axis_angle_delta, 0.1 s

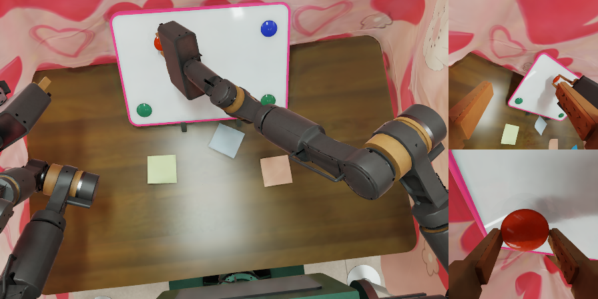R 615 119 215, 66 42 -62, -65 -8 -75, 38. L 480 346 372, 73 -19 -65, 21 -84 49, 53. Camera 199 24 1132, 17 -2 -98, -11 -99 0

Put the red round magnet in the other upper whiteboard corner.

right position: 1.2 4.9 0.9; rotation: 0.72 0.06 -0.69 15.1; gripper: 3.4
left gripper: 5.2
